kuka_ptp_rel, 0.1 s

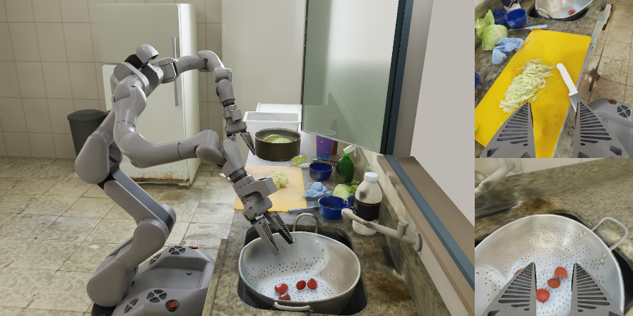R joints -31 -60 0 -81 88 -56 -43, 621 -639 228, 57 -36 -74, -53 -85 0, 69. L joints -54 69 109 -141 -88 50 10, 439 46 272, 33 -44 -83, -90 -41 -14, 86. Camera 604 -1763 920, -10 93 -34, 99 11 0

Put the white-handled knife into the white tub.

R: GRIP(70.0)
L: PTP_REL {A1 0.81, A2 -0.27, A3 0.08, A4 -0.67, A5 -2.07, A6 -1.40, A7 2.94}
L: GRIP(87.6)
